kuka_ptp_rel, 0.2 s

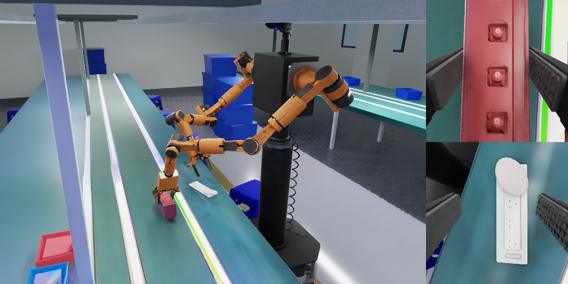R joints 139 -81 -124 -68 61 110 -69, 365 -102 97, -28 36 -89, 93 32 -17, 72. L joints -133 -101 130 -43 -43 68 57, 610 46 68, 3 -46 -89, -100 -7 0, 54. Camera 850 1348 827, -32 -88 -34, -94 34 0

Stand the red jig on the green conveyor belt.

R: PTP_REL {A1 2.38, A2 -1.97, A3 -5.18, A4 6.73, A5 4.31, A6 -3.06, A7 -10.00}
L: GRIP(42.1)
